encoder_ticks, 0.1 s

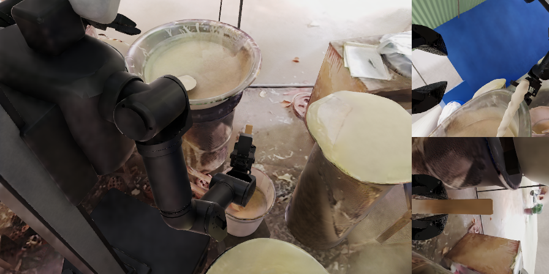R joints 13 -19 1 -77 -14 -5 15, 443 -308 691, 86 19 -47, 21 -98 0, 28. L joints -23 66 -17 -106 -67 -54 29, 403 117 1132, 16 -98 -10, 53 17 -83, 50. Camera -321 -506 1741, 55 27 -79, 45 -89 0
2197,1833,2062,1175,1891,1995,2217,28,1787,2799,1857,839,1282,1431,2372,50

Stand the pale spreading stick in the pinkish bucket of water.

2180,1837,2068,1206,1897,1980,2221,0,1787,2799,1857,839,1282,1431,2372,50
